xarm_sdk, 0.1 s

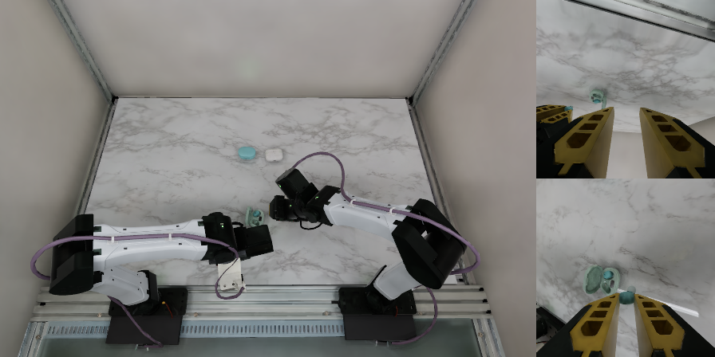R 242 -41 66, 31 41 -86, 11 -91 -39, 19. L 116 92 113, 33 6 -94, -20 98 -1, 31. Camera -164 1 956, 50 -1 -86, -1 -100 1
right.set_servo_cartesian([242.3, -40.9, 66.5, -155.6, -19.0, -1.5])
right.set_gripper_position(173)
left.set_servo_cartesian([115.9, 91.7, 112.7, -179.5, 19.7, -168.4])
left.set_gripper_position(281)

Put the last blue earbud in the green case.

right.set_servo_cartesian([227.5, -31.3, 55.0, -153.6, -1.9, -4.4])
right.set_gripper_position(140)
left.set_servo_cartesian([113.7, 95.3, 112.5, -179.5, 19.7, -168.0])
